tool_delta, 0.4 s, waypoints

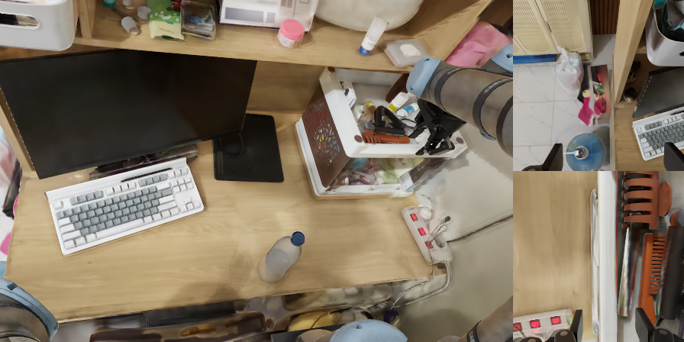R 607 647 598, -1 100 8, -17 -8 98, 50. L -416 321 315, -10 87 48, 98 1 18, 88. Camera 947, 20 81 55, 97 -24 0

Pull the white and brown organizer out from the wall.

R501499526500500500499
